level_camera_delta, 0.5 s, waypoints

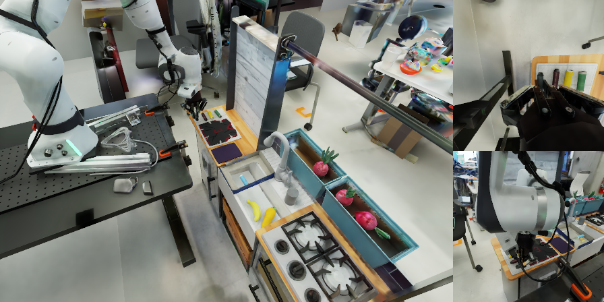R -162 771 955, -3 100 4, 91 1 41, 14. Camera 811, 0 74 68, 100 0 0

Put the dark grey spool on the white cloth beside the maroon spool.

R508522508501503499486
